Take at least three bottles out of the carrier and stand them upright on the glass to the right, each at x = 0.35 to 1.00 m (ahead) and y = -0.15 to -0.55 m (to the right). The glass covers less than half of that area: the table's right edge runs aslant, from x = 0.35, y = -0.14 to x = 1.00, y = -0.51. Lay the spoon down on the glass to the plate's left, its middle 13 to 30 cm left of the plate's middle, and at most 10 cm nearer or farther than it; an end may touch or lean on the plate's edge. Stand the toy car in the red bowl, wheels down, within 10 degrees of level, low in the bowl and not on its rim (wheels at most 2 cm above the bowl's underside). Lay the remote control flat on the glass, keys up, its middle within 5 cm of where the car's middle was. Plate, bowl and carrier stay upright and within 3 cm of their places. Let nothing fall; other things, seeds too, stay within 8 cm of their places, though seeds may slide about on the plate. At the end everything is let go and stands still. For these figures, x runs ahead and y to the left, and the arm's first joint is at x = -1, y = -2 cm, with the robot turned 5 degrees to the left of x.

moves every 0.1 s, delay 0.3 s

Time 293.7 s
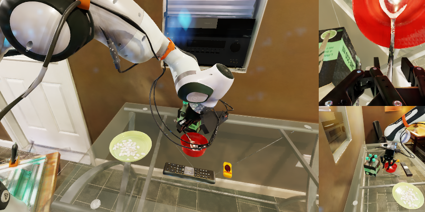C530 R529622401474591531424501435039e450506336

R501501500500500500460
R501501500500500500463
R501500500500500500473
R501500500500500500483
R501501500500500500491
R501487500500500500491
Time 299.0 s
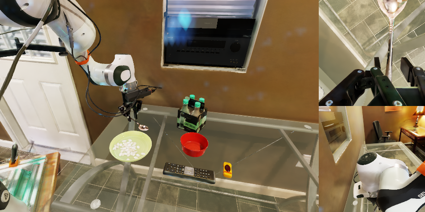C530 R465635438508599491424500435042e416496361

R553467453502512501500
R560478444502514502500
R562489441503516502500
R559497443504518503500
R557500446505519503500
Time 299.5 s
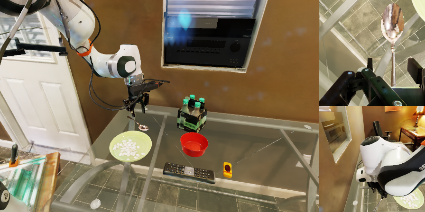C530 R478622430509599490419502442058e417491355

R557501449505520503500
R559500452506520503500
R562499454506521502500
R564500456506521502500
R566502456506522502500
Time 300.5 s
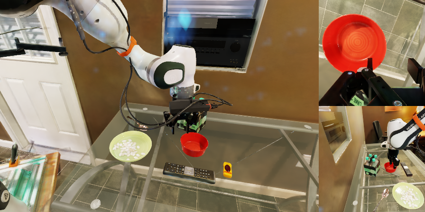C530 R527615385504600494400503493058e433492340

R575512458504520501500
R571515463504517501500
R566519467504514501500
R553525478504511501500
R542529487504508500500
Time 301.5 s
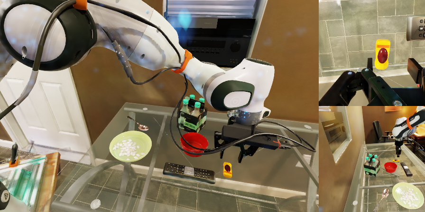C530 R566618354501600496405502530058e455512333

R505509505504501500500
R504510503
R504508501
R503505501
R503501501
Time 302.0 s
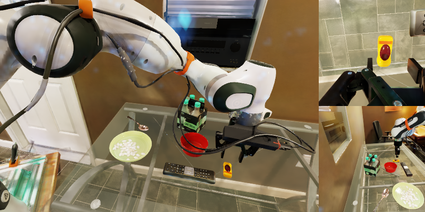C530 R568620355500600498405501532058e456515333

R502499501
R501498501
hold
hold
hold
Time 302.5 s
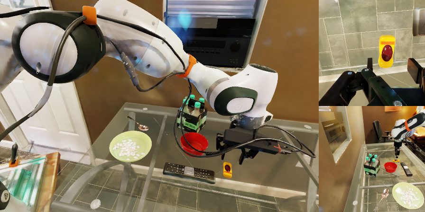C530 R569622355500600500405500532058e457517332

hold
hold
R498500500
R498500499
R498500499
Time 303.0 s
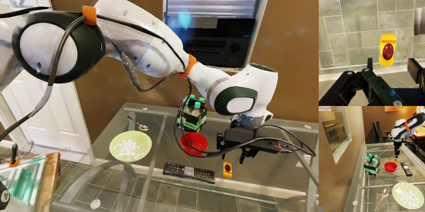C530 R569622356501600500405501531058e457517332

R497512499500501501500
R496524499500502501500
R498532499
R500536499
R502533500
R503527500
R504517501
R504508502
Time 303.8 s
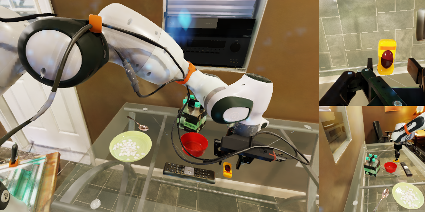C530 R567630355500600500405500532058e458519333

R505503502
R505501502
R505501502
R505501502
R505501501
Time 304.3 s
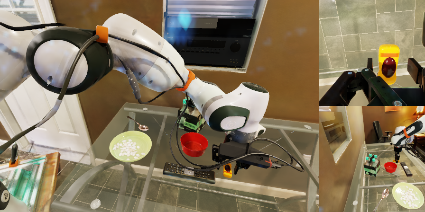C530 R567635355500600500405500532058e459522333

R504502501
R502502500
hold
hold
hold
R498499500
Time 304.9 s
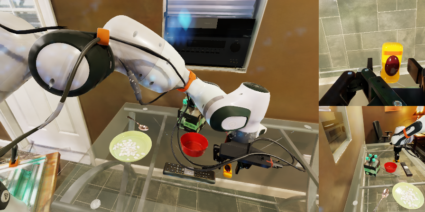C530 R569635355501600500405500533058e460523333

R498499500
R498499500
R498499500
R498499499
R498499499
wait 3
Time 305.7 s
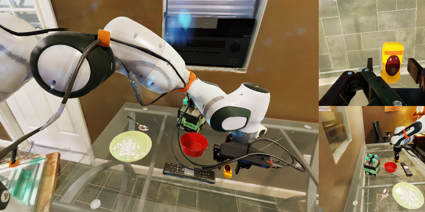C530 R569635355500600500406500533058e460523333

hold
R500499500499501500460
R500498500499501500460
R500499499499500500460
R500499499499500499460
R499500499499500499464
R499500499499500500469
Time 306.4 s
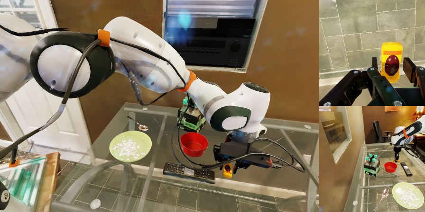C530 R568635355500600500406500534040e460523333

R499487500499500500469
R498474501499500500469
R488455511499507500490
R477439520499513500490
R461438533499521500490
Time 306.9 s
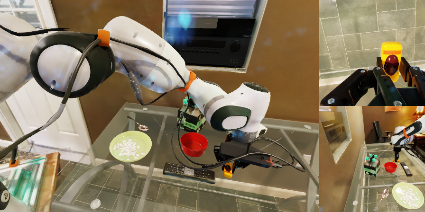C530 R569635356500600500406500534031e459522333

R446443541499525501490
R435466547498528501490
R429486549498529501490
R436512540498526501490
R448529532499522499490
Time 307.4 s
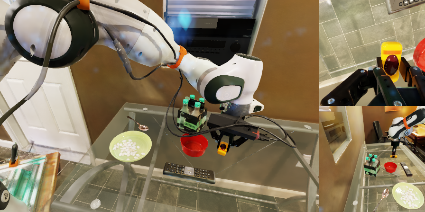C530 R562616368501600501416500553031e452511337

R468539515499514498490
R484542503500508498490
R496537495500504498490
R503533495501502497490
R505527498502501497490
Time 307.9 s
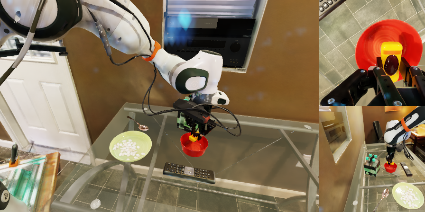C530 R541621385498600499433500574031e442503344

R505523501502501498490
R504519503503501498490
R505516504503501498490
R505512505503501498490
R505508505503501498490
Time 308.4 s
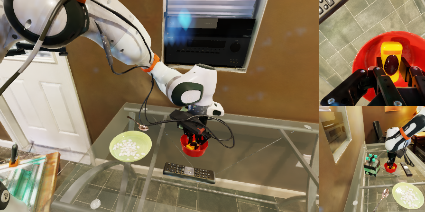C530 R539631383498600497435502576031e444506346

R505505505503501498490
R505504505503501498490
R505504505503501498490
R505504505503501498490
R503504503
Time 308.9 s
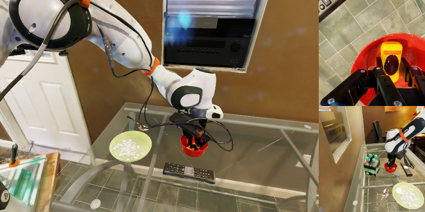C530 R539634383499600496435502576031e444507347

R502503502
R501502500
hold
hold
hold
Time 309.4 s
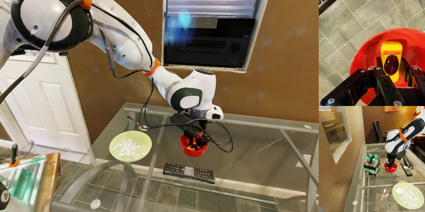C530 R540635384500600499436501577031e445508347

hold
R499499500500499500514
R499499500500499500511
R499499500500499500511
R499499500500499501505
R499485500
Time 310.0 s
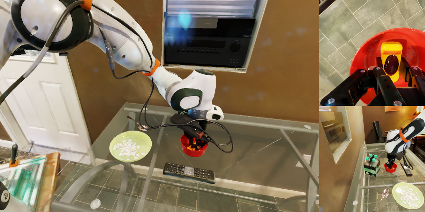C530 R541635384501600499436501577034e445508347

R499471500
R496451489500505501500
R491435478500510501500
R483443459499523502500
R474457445499534503500
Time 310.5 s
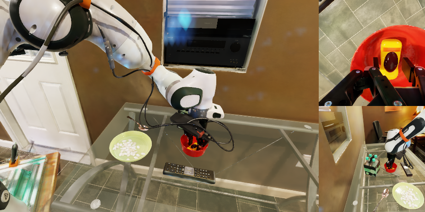C530 R541632385501600500435501576041e444506346

R469476440498542503500
R466489441498545504500
R468497445499545503500
R471501448499545501500
R476507458500538500500
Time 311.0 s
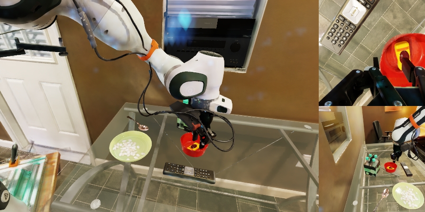C530 R540617370501600500464500593041e438495339

R480511467500531500500
R485508482500520500500
R490502492499511499500
R494497499499506499500
R496494502500504499500
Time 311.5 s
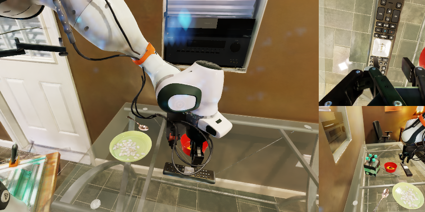C530 R533619353499600500507500600041e434490335

R497493501500503499500
R498493499500503500500
R498494499
R498496499
R498498500
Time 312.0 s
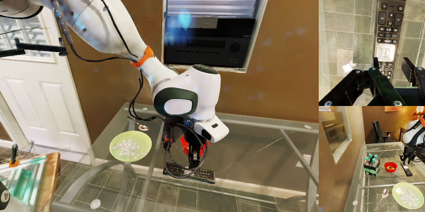C530 R531621352500600500515500599041e434490335

R498500500
hold
hold
hold
hold
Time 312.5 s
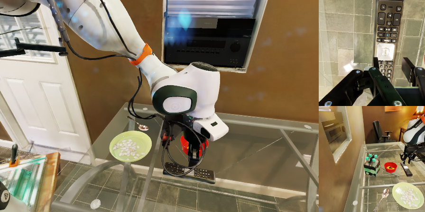C530 R531620351500600500517500598041e432489335

R500500500499500500530
R500500500499500500530
R499514500499503500528
R497528500499506500518
R498537499499506500509
R501543501500504499500
R506541502500502498500
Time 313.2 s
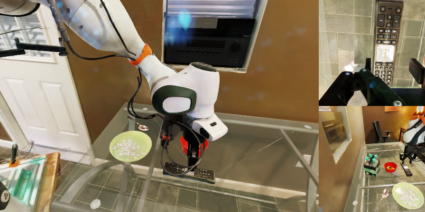C530 R530621351499600500519501598067e433489336

R508536502500501497500
R509525502501501497500
R511515502501500497500
R511508503502500497500
R512505503502500497500
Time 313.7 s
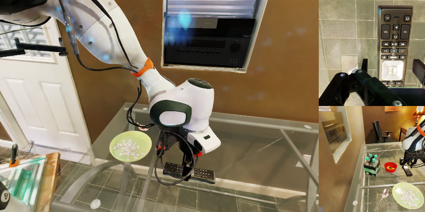C530 R527632351497600498523503597072e436493339

R511505503502500497500
R510505503502500497500
R508506502
R506505501
R504504501
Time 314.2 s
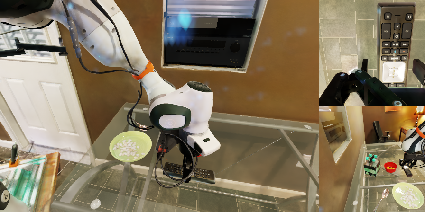C530 R528634351498600499524502597072e437494339

R502502501
hold
hold
hold
hold
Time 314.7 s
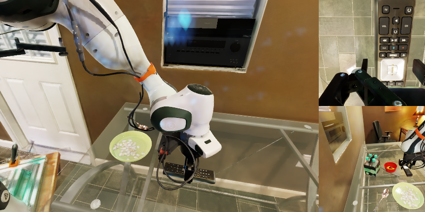C530 R530636351500600500524500597072e439496339

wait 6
R499499499500500501460
R499499499500500501460
R499499499500500501460
R499499499500500501460
R499499499500500501460
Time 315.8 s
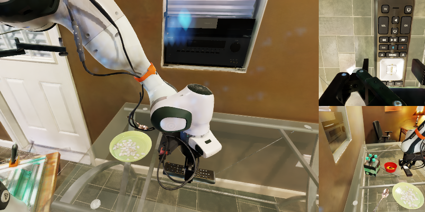C530 R530636352500600500523500597064e439496339

R499499499500500501460
R504486500500499501460
R508473501500499501460
R534467503500493500490
R557464505499488500490
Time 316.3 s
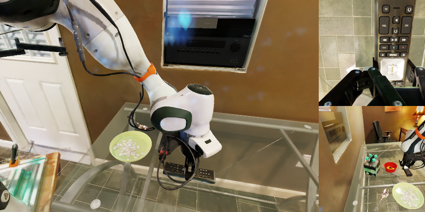C530 R530635352500600500523500597043e439496339

R574475506499483500490
R584489505498481500490
R579508504497483500490
R571521504496486501490
R555530505496491501490
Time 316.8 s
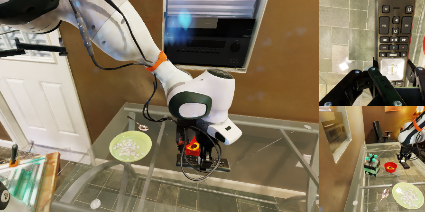C530 R544623354500600502512497599043e442498337

R544532505496494501490
R530530504496497500490
R519526503496498500490
R512521502497499500490
R507516501
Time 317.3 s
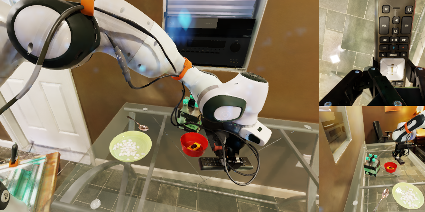C530 R564628355500600502499498600043e455515336

R505510500
R504506499
R504503499
R503502499
R502502499
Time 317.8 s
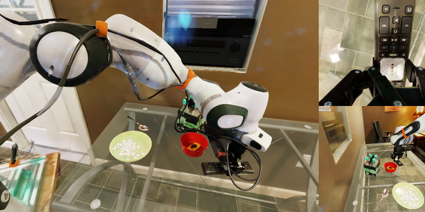C530 R567635356500600501498499600043e458522337

R501502499
hold
hold
hold
hold
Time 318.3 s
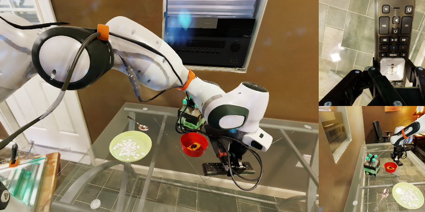C530 R568635356500600500497500600043e459523336

hold
hold
R500500500500500500519
R500500500500500500519
R500500500500500500519
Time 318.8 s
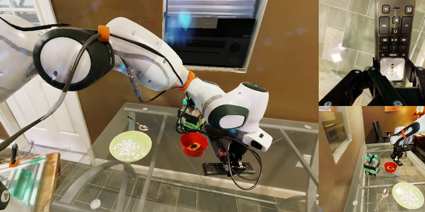C530 R568635356500600499498501600043e459524336

R499500500500500500513
R499485500
R499471500
R495447512500495499500
R490428523501490498500
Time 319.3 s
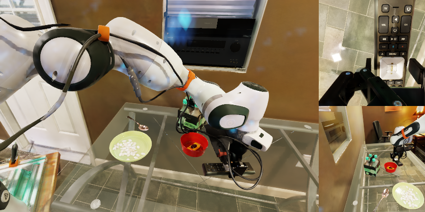C530 R568635356500600500498500600062e459524336

R482422542502484496500
R474424556503479495500
R467436566504475495500
R463446570504473495500
R462455571504472494500
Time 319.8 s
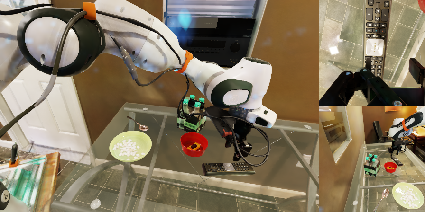C530 R570615364504600500489500599062e455516337

R464461572504471493500
R466467574504470492500
R469471576504470491500
R471477579504471490500
R472482581504472490500
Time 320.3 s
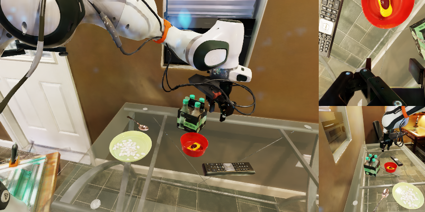C530 R560594393510599508458497591062e445504341

R475489577504475491500
R479494573503478492500
R488505556502484493500
R496514543502488494500
R503516526502492495500
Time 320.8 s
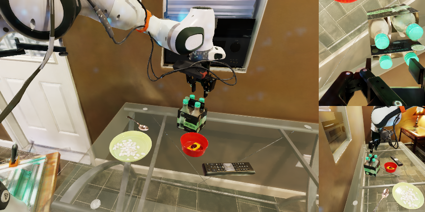C530 R547586424514598517430498572062e440502346

R507513515502494496500
R508508508501496496500
R507503506501497496500
R506501505501497497500
R505502505502497497500
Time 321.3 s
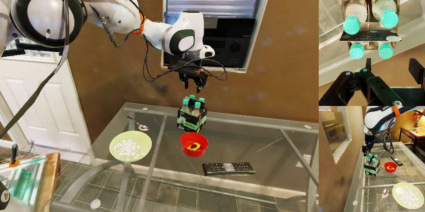C530 R543588436515597519423499564062e440505351

R504503504501498498500
R502503503
R500503502
R500501502
hold
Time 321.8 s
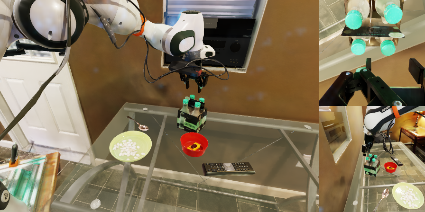C530 R545588437517596520422501562062e440506351

R499499501
R499499501
hold
hold
hold
hold
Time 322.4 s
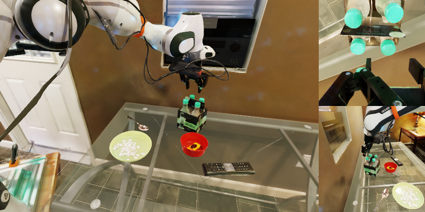C530 R545589438517596521421501562062e440506351

R498510498500500500481
R496520497500500500481
R496527497500500500484
R496530497500500500494
R497526498
R497521498
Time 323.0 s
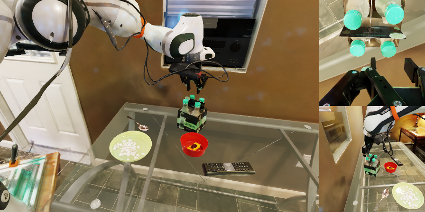C530 R545591437517596521421501562046e440507352

R497512499
R496506499
R496501499
R496500499
R496500498
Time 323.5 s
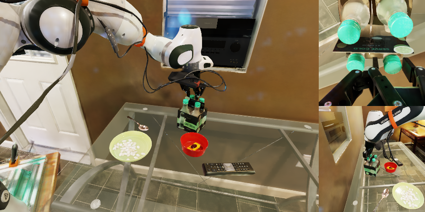C530 R545600437517596520422501562042e441509353

R496500498
R496500498
R496499498
R496498498
R496497499
R497496499
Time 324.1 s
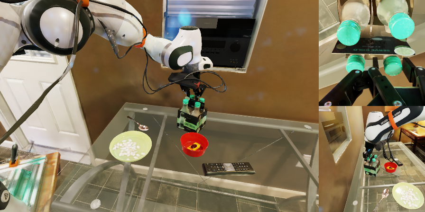C530 R545601437518596520422501562042e441509353

R497497500
hold
hold
hold
R501502500
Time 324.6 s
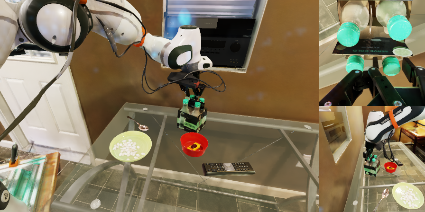C530 R544600437518596521421501562042e441508352

R502501500
R502501500
R502500500
R502500500
R502500501
R502500501
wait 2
R501500501500500500460
R502500501500500500460
R502500501500500500460
R502500501500500500470
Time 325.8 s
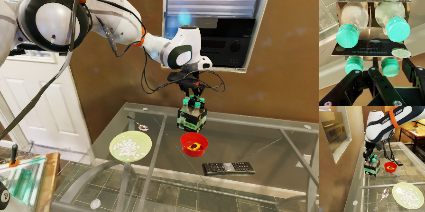C530 R544600436517596521421501562041e441508352

R501500501500499500474
R501500501500499500475
R499487500500500500475
R497474499
R497457499
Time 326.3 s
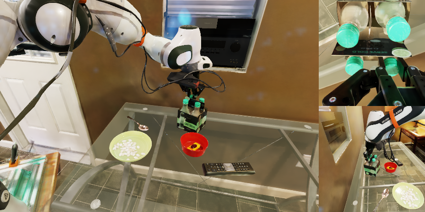C530 R544600436517596521421501562025e441508352

R495443498
R494432497
R494428495
R495427494
R495427493
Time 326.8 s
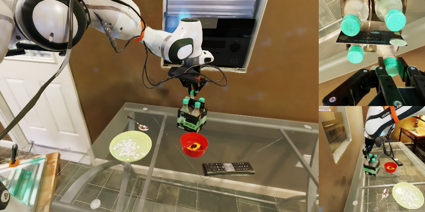C530 R544591438517596522421500561025e440506351

R496422493498504500490
R497416493498506500490
R502419481498508500490
R508425468497509500490
R519455445497510500490
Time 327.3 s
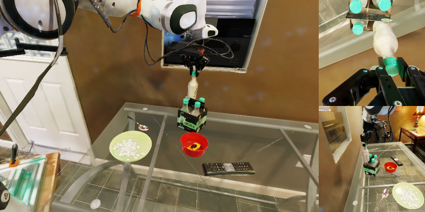C530 R544565438517596523421499561025e438501348

R527482428496510500490
R529508419496511500490
R526522415496510500490
R523528418498509500490
R519528420499509499490
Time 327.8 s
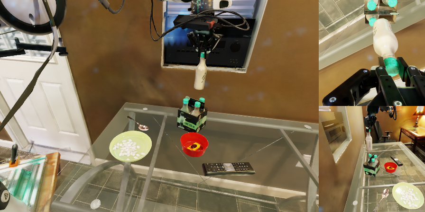C530 R550545425519596522426499567025e438498344

R516526422499509500490
R515525423500509500490
R515524424501509500490
R516523425501509499490
R517524425501509499490
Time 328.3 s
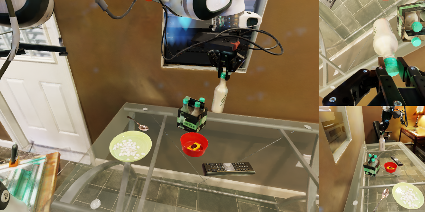C530 R564558395521596516435501576025e440495334

R518523426501509499490
R519523427501508499490
R521524428501508499490
R524528429501508499490
R526531430501507499490
